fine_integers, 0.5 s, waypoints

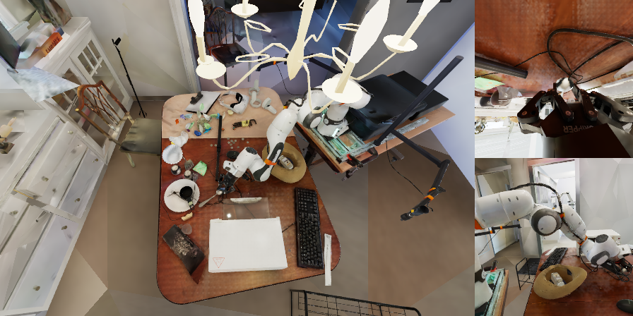R 865 75 34, 66 11 -75, -16 99 0, 44. Camera 991 578 1195, -24 -49 -84, -90 43 0
86523,7484,3433,-1978,24063,766,4394

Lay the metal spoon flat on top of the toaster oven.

90318,8085,3959,-1677,24207,722,351
